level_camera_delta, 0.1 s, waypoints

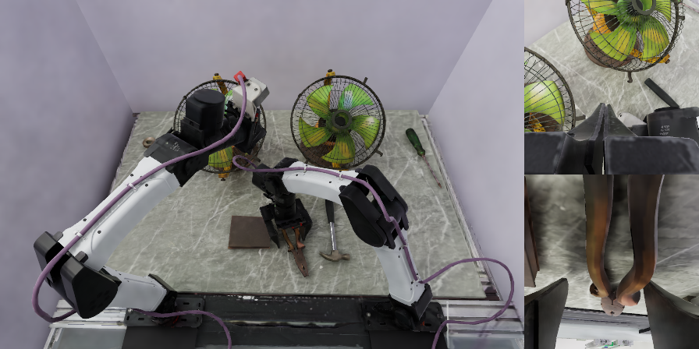R 57 851 364, 4 99 -15, 96 0 30, 72. L -14 536 499, 67 33 67, 71 -1 -70, 0. Camera 872, -2 82 57, 100 3 0

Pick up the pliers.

R510509495497501497501 L499500500500499500500
